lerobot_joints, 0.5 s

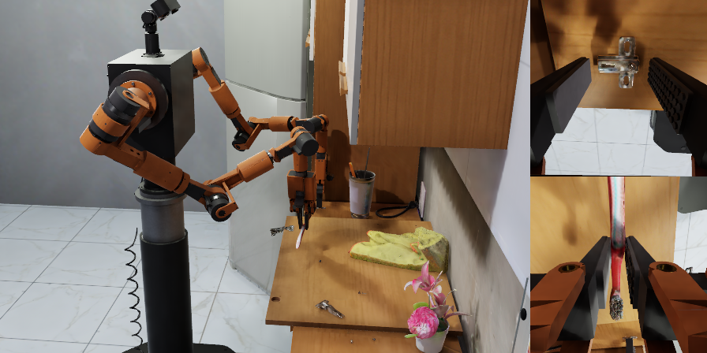R joints 141 -114 -98 -61 1 108 125, 458 31 111, 5 21 -98, -98 19 -1, 12. L joints -115 -68 125 -91 -30 101 -33, 498 436 26, 0 5 -100, 1 -100 -5, 48. Camera 536 -1772 932, -11 93 -34, 99 11 0
{"right_j1.pos": 140.8, "right_j2.pos": -114.3, "right_j3.pos": -98.1, "right_j4.pos": -61.4, "right_j5.pos": 1.3, "right_j6.pos": 108.3, "right_j7.pos": 125.3, "right_grip.pos": 16, "left_j1.pos": -115.2, "left_j2.pos": -67.8, "left_j3.pos": 125.1, "left_j4.pos": -91.1, "left_j5.pos": -29.6, "left_j6.pos": 101.3, "left_j7.pos": -32.5, "left_grip.pos": 67}

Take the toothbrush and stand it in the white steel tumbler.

{"right_j1.pos": 140.8, "right_j2.pos": -114.3, "right_j3.pos": -98.1, "right_j4.pos": -61.4, "right_j5.pos": 1.3, "right_j6.pos": 108.3, "right_j7.pos": 125.3, "right_grip.pos": 0, "left_j1.pos": -120.1, "left_j2.pos": -74.9, "left_j3.pos": 122.2, "left_j4.pos": -96.2, "left_j5.pos": -31.5, "left_j6.pos": 115.1, "left_j7.pos": -52.6, "left_grip.pos": 57}
